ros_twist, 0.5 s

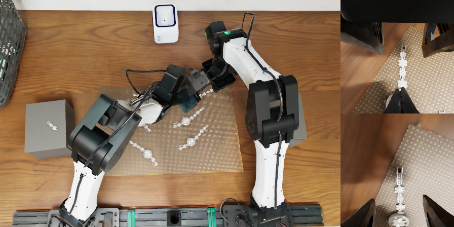R 424 -154 40, -1 0 -100, -89 -45 1, 43. L 397 -102 40, 39 -71 -59, -87 -49 1, 1. Camera -8 32 903, 36 -4 -93, -3 -100 3

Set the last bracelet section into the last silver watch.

right_twist: {linear: {x: 0.005, y: -0.010, z: 0.016}, angular: {x: 0.00, y: 0.00, z: 0.09}}
right_gripper: {position: 0.044}
left_twist: {linear: {x: -0.025, y: 0.062, z: 0.077}, angular: {x: 0.05, y: 0.02, z: 0.06}}
left_gripper: {position: 0.001}
